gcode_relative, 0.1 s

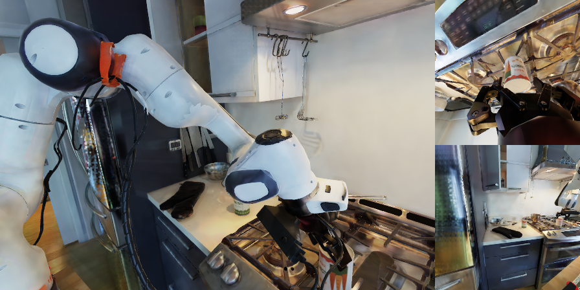R 482 -489 149, 31 -26 -91, 63 77 -1, 84. Camera -8 -572 552, 75 62 -24, 62 -78 -8

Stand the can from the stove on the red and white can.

G91 G1 X1.0 Y-0.9 Z-2.9 A0.0 B0.0 C0.0 S83.7
